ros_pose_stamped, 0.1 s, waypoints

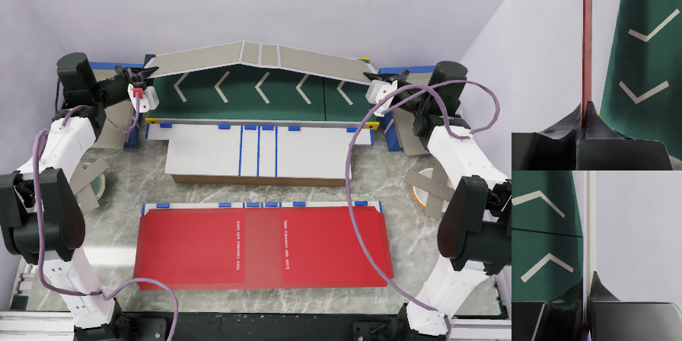R 565 -248 210, 57 80 -19, 52 -17 84, 2. L 570 253 217, 56 -81 -18, -52 -18 -83, 2. Camera 6 6 914, 41 1 -91, 2 -100 0
right_pose: {position: {x: 0.5647, y: -0.2479, z: 0.2105}, orientation: {x: 0.426, y: 0.644, z: 0.635, w: 0.024}}
right_gripper: {position: 0.0022}
left_pose: {position: {x: 0.5698, y: 0.2526, z: 0.2165}, orientation: {x: -0.423, y: 0.640, z: -0.642, w: 0.016}}
left_gripper: {position: 0.0022}

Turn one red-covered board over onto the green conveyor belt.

right_pose: {position: {x: 0.5729, y: -0.2565, z: 0.1953}, orientation: {x: 0.446, y: 0.639, z: 0.625, w: 0.048}}
right_gripper: {position: 0.0000}
left_pose: {position: {x: 0.5776, y: 0.2552, z: 0.1954}, orientation: {x: -0.442, y: 0.642, z: -0.626, w: 0.034}}
left_gripper: {position: 0.0000}
